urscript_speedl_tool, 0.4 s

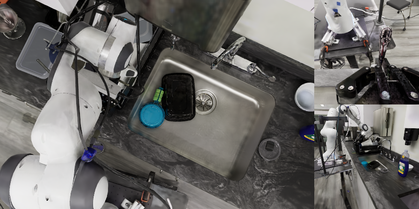R -211 1078 134, -35 62 -71, -89 3 46, 12. Camera 1304, 0 99 15, 100 0 0

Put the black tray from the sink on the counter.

speedl(in_tool([0.000, 0.000, -0.001, -0.01, 0.00, 0.00]), a=5)
rq_move(150)
